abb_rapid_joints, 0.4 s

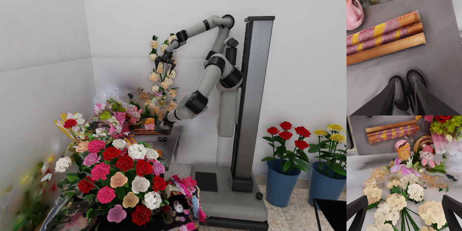R joints -24 162 38 -141 90 14 -49, 395 -148 428, 29 0 -96, 96 0 29, 89. L joints -41 48 -75 -106 10 9 -23, 370 -6 53, 16 -68 -71, -97 4 -25, 23. Camera 131 1233 631, 13 -93 -34, -99 -14 0
T_ROB_R: MoveAbsJ [-23.8,162.0,38.4,-141.4,89.7,14.3,-49.2], vmax, fine, tool0;
T_ROB_R: g_MoveTo 89.3;
T_ROB_L: MoveAbsJ [-40.6,47.8,-75.0,-106.4,9.5,9.1,-22.6], vmax, fine, tool0;
T_ROB_L: g_MoveTo 23.1;

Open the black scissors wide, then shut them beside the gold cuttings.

T_ROB_L: MoveAbsJ [-38.8,49.3,-74.7,-108.2,15.2,12.1,-20.2], vmax, fine, tool0;
T_ROB_L: g_MoveTo 22.3;
